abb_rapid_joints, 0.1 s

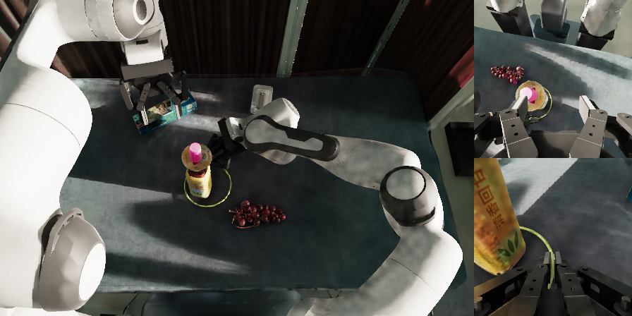R joints -40 78 61 -107 -17 139 -140, 528 73 26, -29 75 -59, 94 34 -2, 5. L joints -11 4 4 -96 -11 75 112, 459 139 412, -44 -11 -89, -26 96 1, 62. Camera 21 -37 1142, 43 1 -90, 5 -100 1
T_ROB_R: MoveAbsJ [-40.0,78.0,61.4,-106.7,-17.3,139.3,-139.9], vmax, fine, tool0;
T_ROB_R: g_MoveTo 4.6;
T_ROB_L: MoveAbsJ [-11.0,3.9,3.9,-95.8,-10.5,74.7,111.7], vmax, fine, tool0;
T_ROB_L: g_MoveTo 61.9;

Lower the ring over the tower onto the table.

T_ROB_R: MoveAbsJ [-39.6,80.4,61.9,-106.0,-17.1,139.3,-142.1], vmax, fine, tool0;
T_ROB_R: g_MoveTo 0.2;
T_ROB_L: g_MoveTo 62.1;
